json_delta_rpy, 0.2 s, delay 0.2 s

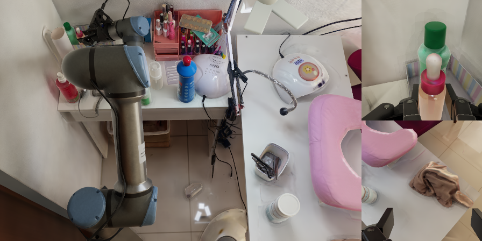R 379 -368 418, 47 -2 -88, -2 -100 1, 88. L 410 924 61, -49 74 -46, 83 55 0, 32. Camera 67 -23 1240, 29 30 -91, 72 -70 0

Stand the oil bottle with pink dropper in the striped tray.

{"left": {"position": {"x": 2.9, "y": -4.5, "z": 26.9}, "grip": 0.51}}
